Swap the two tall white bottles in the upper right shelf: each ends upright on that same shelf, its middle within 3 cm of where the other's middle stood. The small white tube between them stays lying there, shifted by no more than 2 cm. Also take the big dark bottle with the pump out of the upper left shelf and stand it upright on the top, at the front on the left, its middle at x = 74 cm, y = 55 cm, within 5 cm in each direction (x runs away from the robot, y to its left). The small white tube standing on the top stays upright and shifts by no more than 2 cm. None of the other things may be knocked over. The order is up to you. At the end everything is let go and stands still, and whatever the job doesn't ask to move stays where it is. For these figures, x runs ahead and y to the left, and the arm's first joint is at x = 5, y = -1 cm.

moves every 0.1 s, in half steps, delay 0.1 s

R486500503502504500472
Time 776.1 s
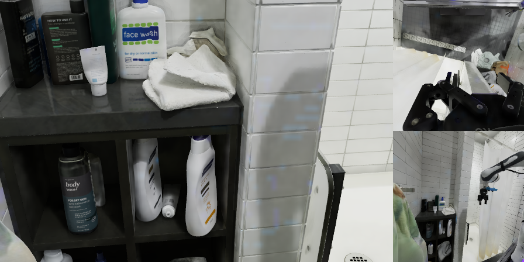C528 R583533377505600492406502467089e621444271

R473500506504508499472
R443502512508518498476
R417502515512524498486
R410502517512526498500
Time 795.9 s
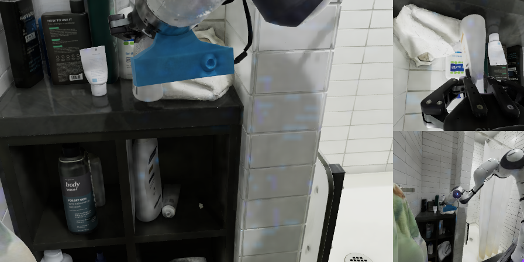C528 R477545422471547583405500468024e584452331

R437490481502520500490
R441496492502518500490
R457496499500512498490
R468502505500508498490
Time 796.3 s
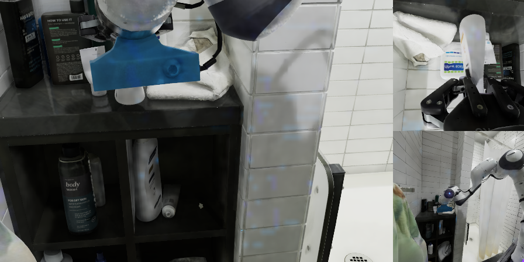C528 R470546419478547586403500475024e580454332

R477502507500506498490
R483502508
R482498504
R484496501
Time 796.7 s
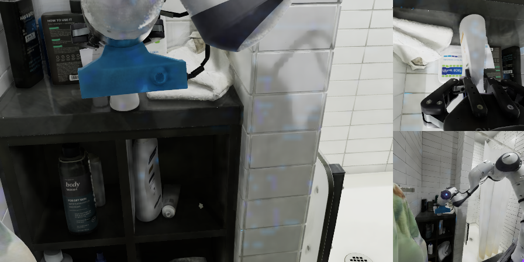C528 R468549420480548586403500477024e577456334

R486498501
R488504501
R490504500
R489502498
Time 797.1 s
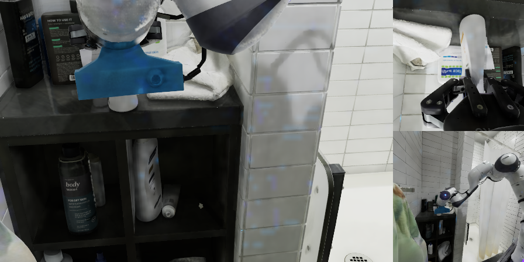C528 R467549420480547586402500478024e576457335

R491502498
R491502498
R491502498
R491502498
R491502498
R493502497
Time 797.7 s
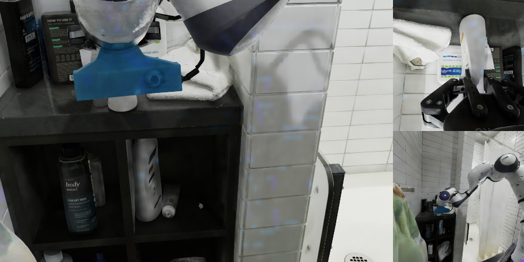C528 R467549420481547586402500478024e576458335

R495502497
hold
hold
hold
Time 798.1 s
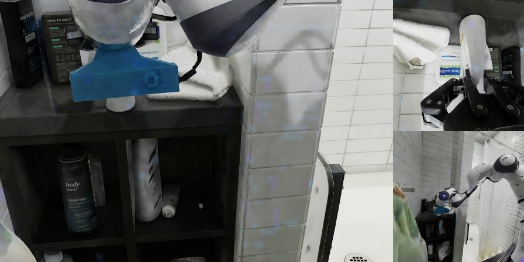C528 R466549420481547586402500478024e575458335

hold
R502502498500502500521
R502502498500502500521
R502502498500502500521
R502498502500502500512
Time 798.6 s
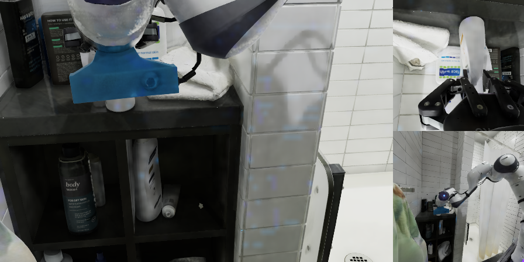C528 R466550420481547586403501478038e575458336

R503490504
R503488505
R503490504
R504492501
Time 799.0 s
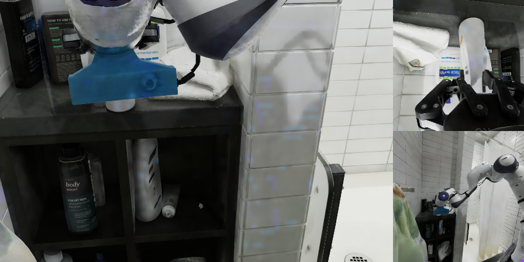C528 R466550420481547586402500479045e575459336

R504496499
R504496499
R504496499
R504496499
R505496487
R509496476
R514496450
R521496426
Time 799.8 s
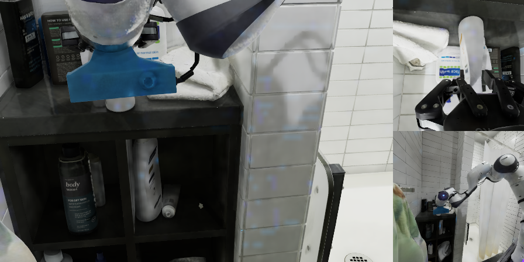C528 R466549419481547586402500479045e575458334

R526494411
R531492404
R539492420498500502500
R547496441496498503500
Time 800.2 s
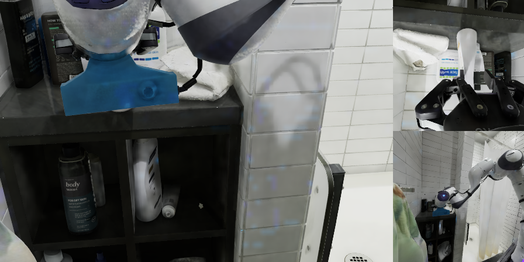C528 R467549408481548586403502478045e576455330

R566502476490492500500
R582512499482484500500
R593522525471480496468
R599526543466478493468
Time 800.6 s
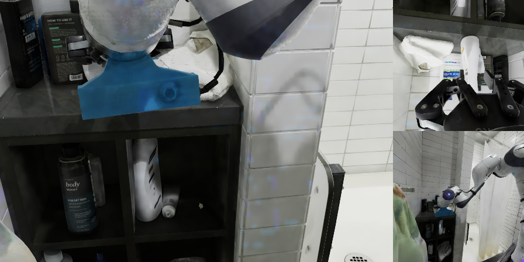C528 R475550405477554581404501473041e582450326

R579520535472482492472
R563524538470484492482
R549532537467484489493
R531538549467484489500
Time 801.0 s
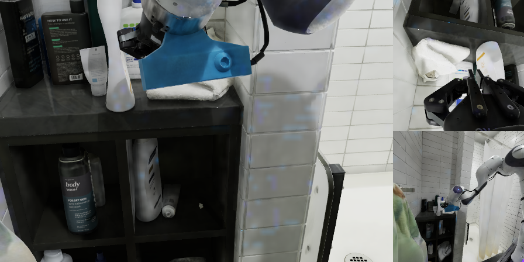C528 R486553414475567570406501466012e588448327

R515540560472486492500
R497538552479490496500
R481540547484492499500
R472538541486494501500
